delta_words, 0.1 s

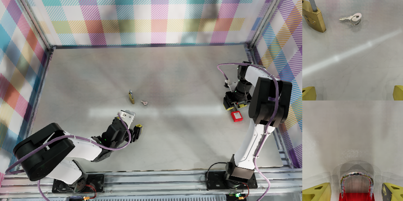R 397 926 517, 1 99 -11, 98 1 20, 46. L -88 906 421, 36 55 75, 91 -2 -42, 69. Camera 948, 0 86 51, 100 0 0

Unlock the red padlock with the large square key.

R right 0 tipaway 0 open 1 L left 10 up 7 near 13 ccw 20 open 1
